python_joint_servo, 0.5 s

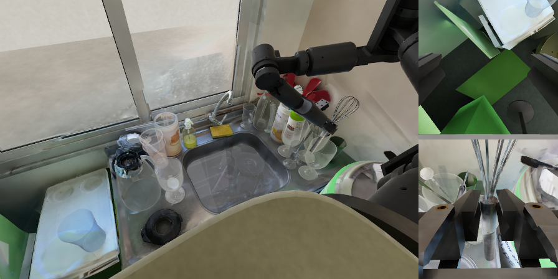R joints 10 47 -16 -100 81 130 147, 315 -630 281, -26 -74 -62, -97 18 19, 16. L joints -166 -55 127 -119 -82 131 -28, 458 426 410, 28 -1 -96, -64 -75 -18, 78. Torso joints 283. Base. Head -32 46. Camera 107 -31 730, 59 -37 -72, -52 -85 1
right.servo_j([0.182, 0.822, -0.281, -1.752, 1.408, 2.266, 2.561])
right.gripper.move(0.016)
left.servo_j([-2.893, -0.962, 2.215, -2.085, -1.432, 2.278, -0.495])
left.gripper.move(0.078)
torso.move(0.283)
base.move(0.000, 0.000, 0.000)
head.move(-0.551, 0.800)

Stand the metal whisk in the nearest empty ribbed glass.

right.servo_j([0.294, 0.767, -0.477, -1.812, 1.278, 2.321, 2.680])
right.gripper.move(0.001)
